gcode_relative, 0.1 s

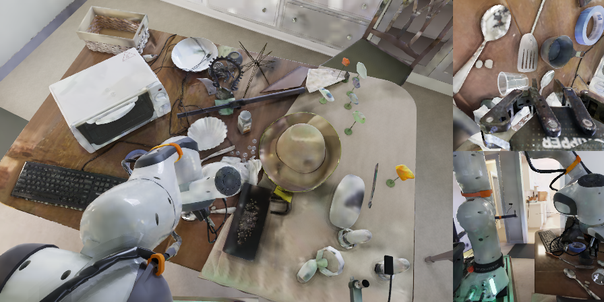R 455 -87 110, 37 31 -88, 60 64 48, 35. Camera 82 -193 1038, 46 1 -89, 3 -100 0

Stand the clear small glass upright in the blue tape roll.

G91 G1 X-2.8 Y-7.1 Z-1.6 A0.8 B0.0 C-1.1 S34.1
